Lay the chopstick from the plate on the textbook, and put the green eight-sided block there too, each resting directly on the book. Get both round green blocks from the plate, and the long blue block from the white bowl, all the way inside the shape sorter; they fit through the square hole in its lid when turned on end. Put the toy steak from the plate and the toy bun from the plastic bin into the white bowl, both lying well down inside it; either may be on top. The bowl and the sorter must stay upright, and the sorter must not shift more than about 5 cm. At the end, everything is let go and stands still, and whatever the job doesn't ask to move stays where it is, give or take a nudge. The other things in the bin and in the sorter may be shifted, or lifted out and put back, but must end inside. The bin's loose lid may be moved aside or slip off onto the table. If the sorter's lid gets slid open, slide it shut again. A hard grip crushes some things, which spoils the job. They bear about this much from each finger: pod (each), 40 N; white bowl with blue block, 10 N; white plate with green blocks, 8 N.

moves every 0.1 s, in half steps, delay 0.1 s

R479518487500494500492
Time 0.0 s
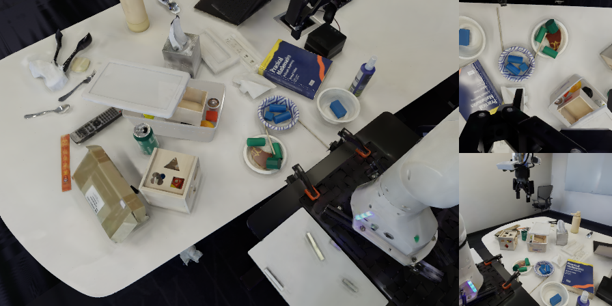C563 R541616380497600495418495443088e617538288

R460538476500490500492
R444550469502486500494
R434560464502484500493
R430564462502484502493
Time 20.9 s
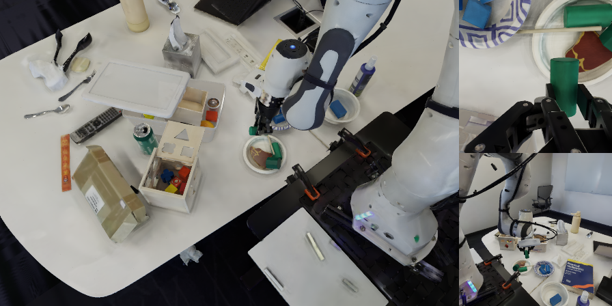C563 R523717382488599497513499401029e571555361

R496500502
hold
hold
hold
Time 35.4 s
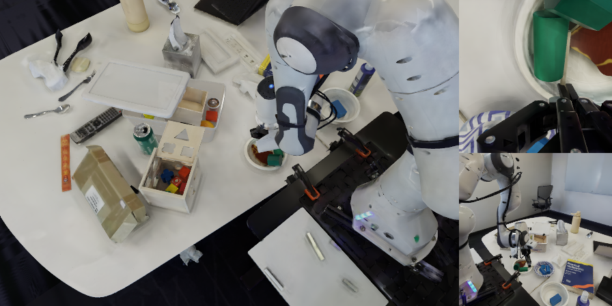C563 R535738386511599513402513482004e537573347

R484456495500474500496
R487440491500460498496
R495426490500450498496
R507392486502446498496
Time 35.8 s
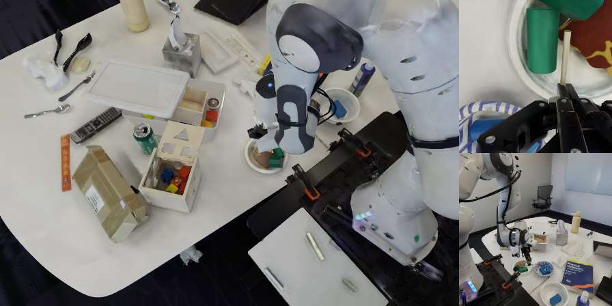C563 R532736385509599513405513472004e538571346

R515364481502444500496
R515382479500460500496
R513410477500476502496
R513442479498488500496
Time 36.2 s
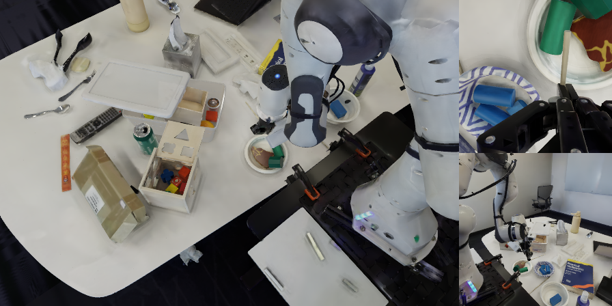C563 R532724385506599516413513452004e542562341

R515464483500492498496
R513476487500492496496
R511478491500494496496
R508480494
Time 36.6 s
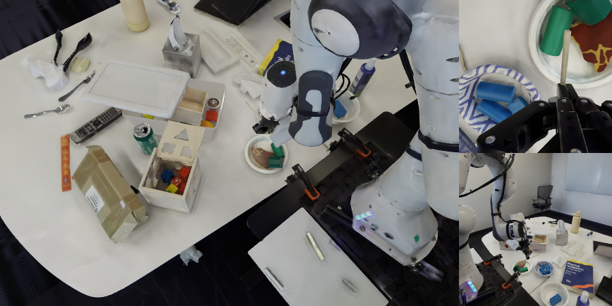C563 R533721383505599516415513449004e546558340

R504482498
R502488500
R502494500
hold
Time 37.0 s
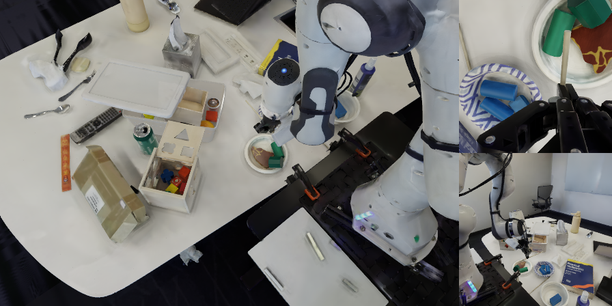C563 R534718383506599516416513448004e548555338

hold
R498506502
R498506502
R498506502
R498506502
R498506502
R498504502
R498504502
R512504529500494502496
R524502557500488504496
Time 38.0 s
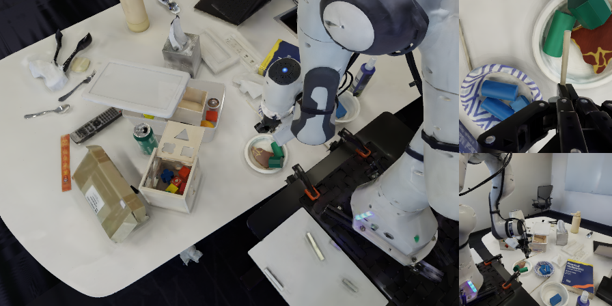C563 R534718383506599516416513447004e549555339

R533500580500484506496
R540498596501484510496
R538500598501482512496
R534504592499482512496
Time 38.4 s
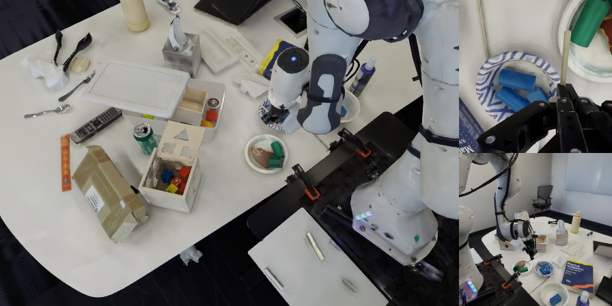C563 R540717393505599516420513442004e552555346

R528506588499480512496
R524508589499480514496
R524508589499480514496
R524508591499480514496
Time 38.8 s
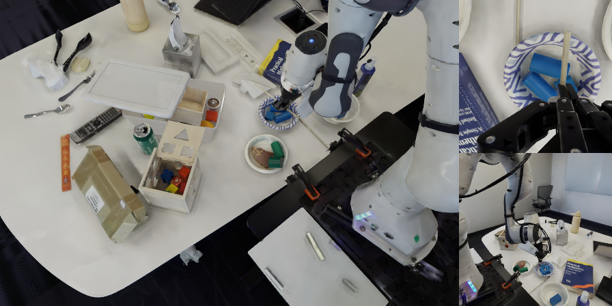C563 R547717406500599516425511435004e563557357

R526506593499480514496
R528506592499480512496
R528504596501480510496
R528504596501480510496
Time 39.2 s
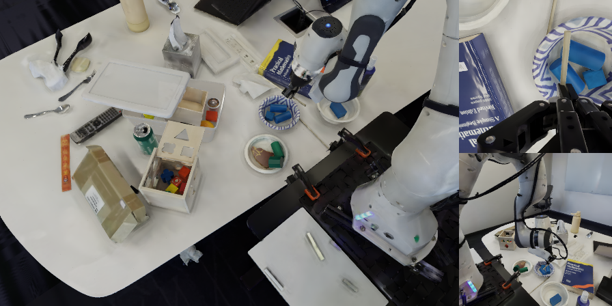C563 R553718419494599515431507428004e579559368

R526506595501480510496
R524506595499480512496
R524506595499480512496
R522506597499482514496
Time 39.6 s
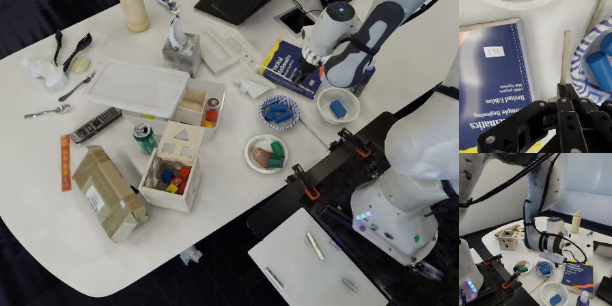C563 R560718432491599513439505421004e598562374

R520510599499482514496
R518514597499482516496
R512516591499484516496
R502514572499488514496
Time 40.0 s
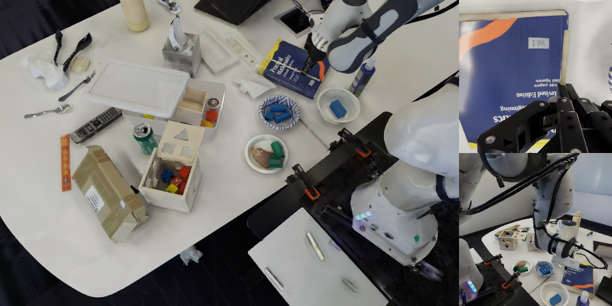C563 R567718444486598512447503415004e614569377

R495526554499494512496
R486534537501496510496
R484538529500498508496
R484534525500500506496
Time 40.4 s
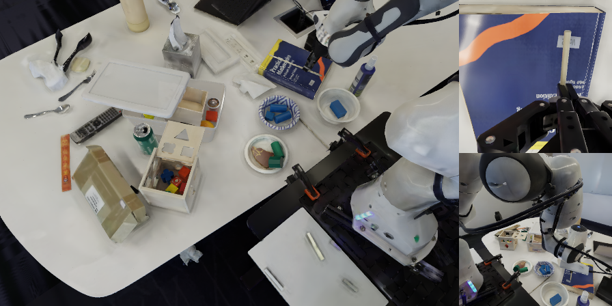C563 R570722451483598511451501413004e621576379

R488530525
R491524525500500504496
R493522522
R495520522
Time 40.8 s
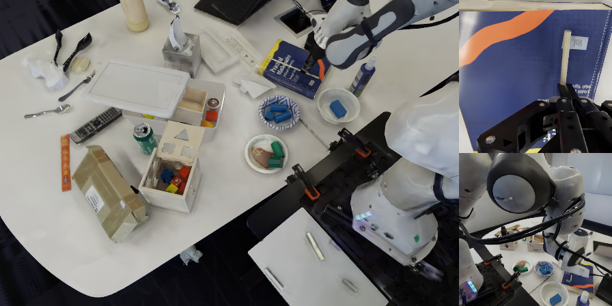C563 R569726452481598510452499413004e622581381

R495520520
R495518520
R495514516
R493508516
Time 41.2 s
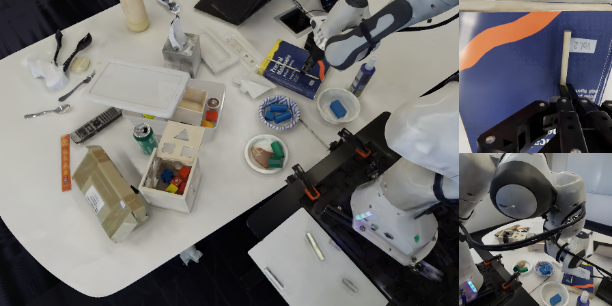C563 R569729453481598510452499412004e622583382

R493504514502500502521
R493502514502500502521
R495500512502500502520
R495500512502500502510
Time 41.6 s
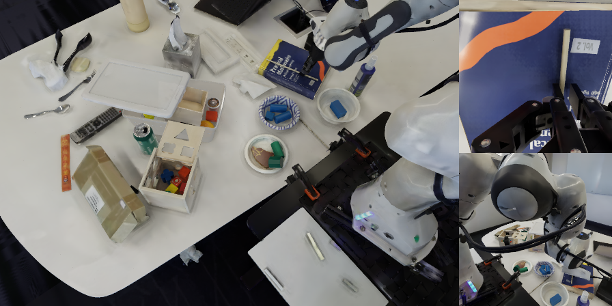C563 R569730454481598510452499412020e622584383

R495500510
R494502506
R496502504
hold
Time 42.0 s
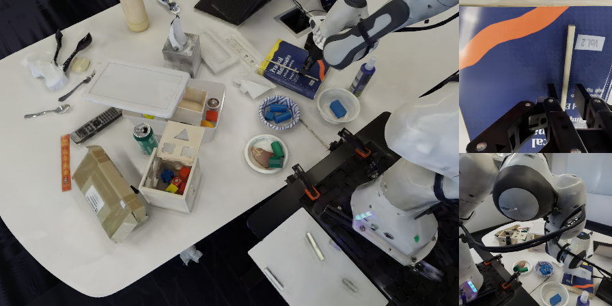C563 R569730455481598510452499412025e622584383

hold
hold
hold
hold
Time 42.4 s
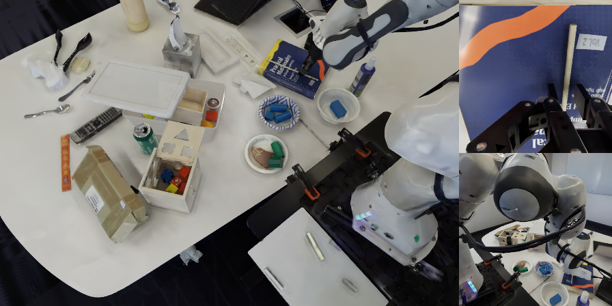C563 R569730455480597510452499412025e622585383

hold
hold
hold
R493458478498490498500
R483416459498482496500
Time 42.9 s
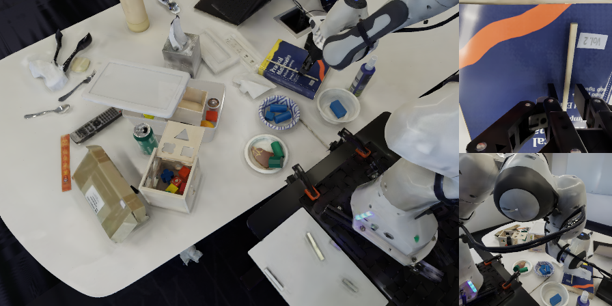C563 R569730456480597511452500412025e622584383

R476414431494468492500
R478426407491458487500
R481452389489452483506
R483470381489450483507
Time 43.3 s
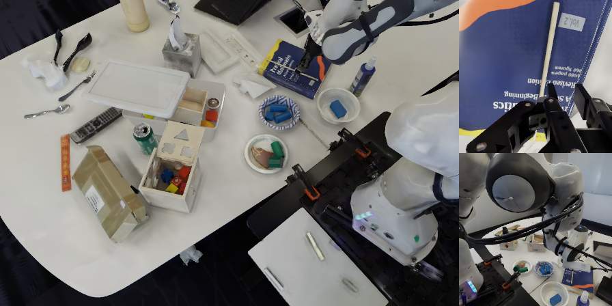C563 R563722450479598507466500406026e622578380

R483480381489448483507
R485482385491448483500
R485482391491446481505
R485482395493446480500
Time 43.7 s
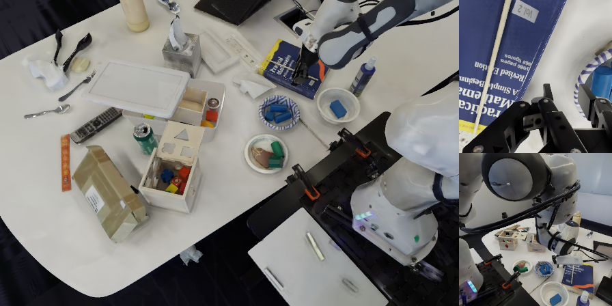C563 R557721435483598498490496401033e620574378

R486480397495446480506
R486480399495446478500
R488480399495446478500
R490480400497446478500
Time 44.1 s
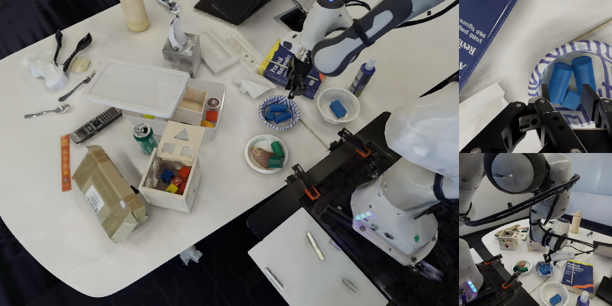C563 R552721421489599490515492401039e617571378

R490480402497446478505
R492480404497446478505
R492480404499446480506
R492480408499444480500
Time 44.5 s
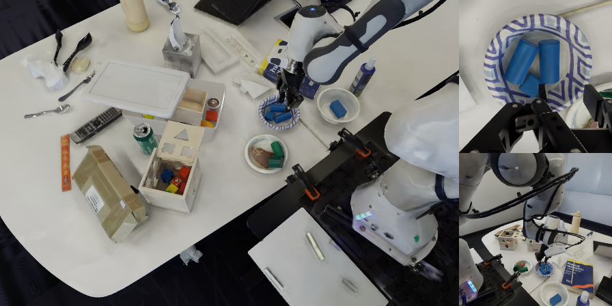C563 R546721406497599485539487409045e611568377

R492480408499444480505
R492480410499444480500
R493480414501444480505
R493480416501444480500
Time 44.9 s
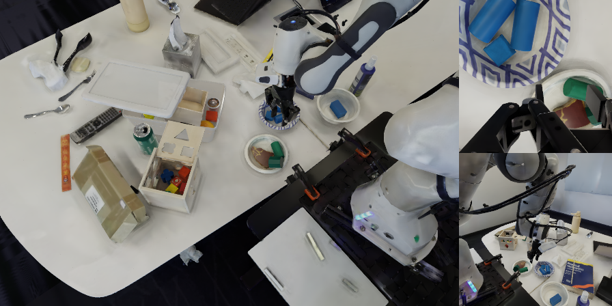C563 R541721392507598482561482423050e604566377

R493480418501446480500
R493482420501446480500
R503482448505460484500
R505482456505462486505
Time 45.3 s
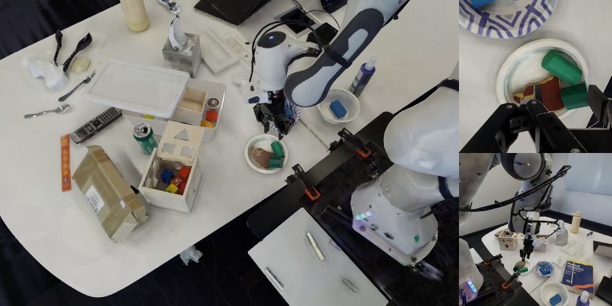C563 R536720378516597482577476441052e597565377

R508484463505464488505
R508484463505466488500
R510484475505472490500
R509486479505476490500
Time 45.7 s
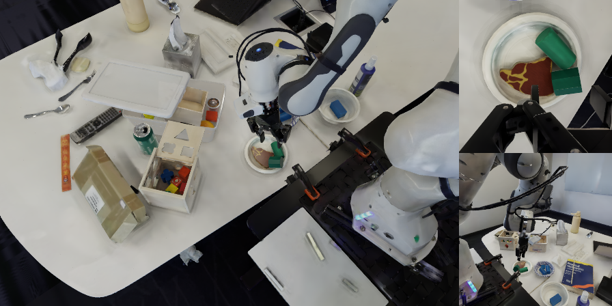C563 R533720370522596483584473453058e592565376

R511486485507478490500
R511488487507480490500
R509490489507480492500
R509490491505482492500
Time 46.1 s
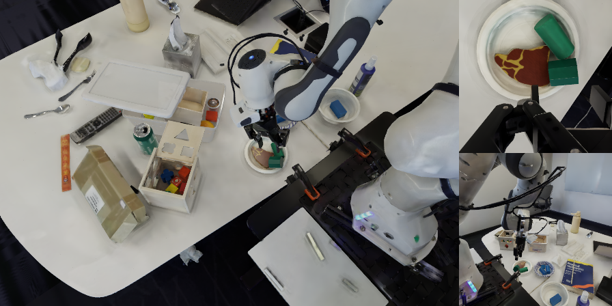C563 R532720366525596485587471461058e589565376

R509490491505482492500
R509490491505484492500
R508492494506484494500
R510492497506488494500
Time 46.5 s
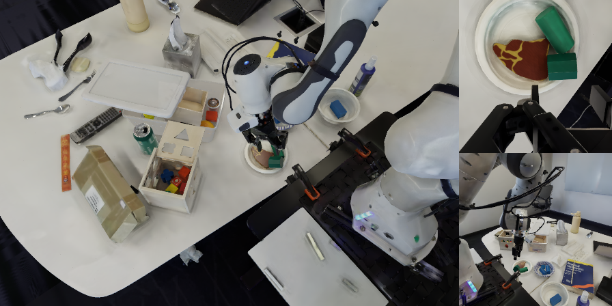C563 R532720364527595486589469466058e586565375

R512492501506490494500
R512492505506494496500
R512492507506494496500
R512492507506494496500
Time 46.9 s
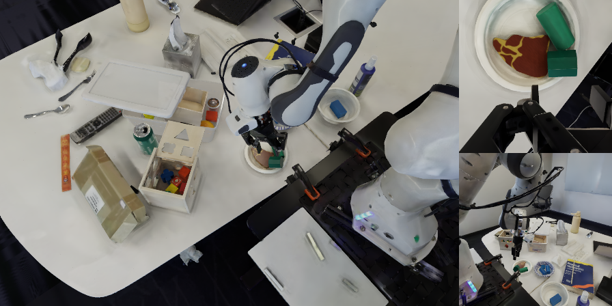C563 R531720363528595486590469468058e585565375

R512492507506494496500
R510492505506496496500
R508494505
R506494504
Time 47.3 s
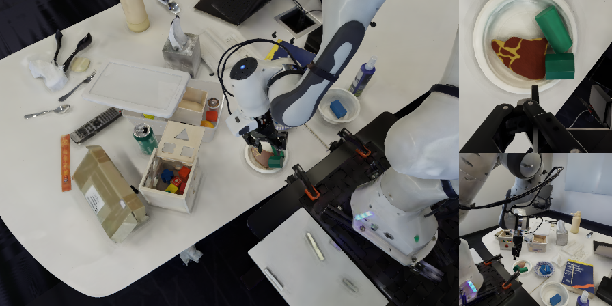C563 R532719363530595489590468471058e585565375

R504496504
R504496502
hold
hold
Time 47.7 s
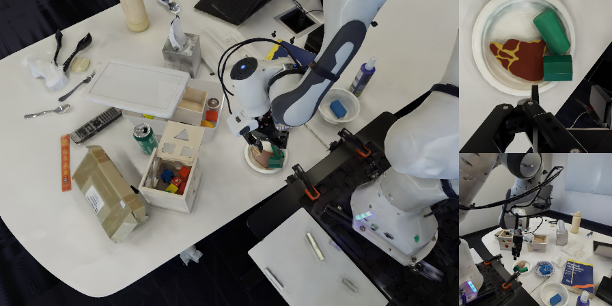C563 R533719364531595489590468470058e586564375

hold
hold
hold
hold
